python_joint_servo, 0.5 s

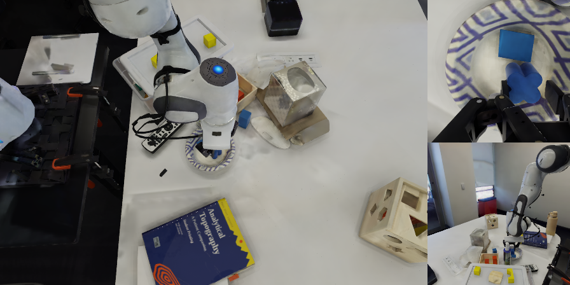R joints -4 51 -1 -120 -1 171 48, 524 -43 37, -1 0 -100, 80 60 -1, 47. Camera 493 -391 783, 3 44 -90, 100 -8 -1
arm.servo_j([-0.069, 0.886, -0.018, -2.096, -0.012, 2.988, 0.833])
arm.gripper.move(0.047)

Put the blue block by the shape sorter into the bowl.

arm.servo_j([-0.028, 0.721, -0.008, -2.119, -0.032, 2.846, 0.797])
arm.gripper.move(0.046)
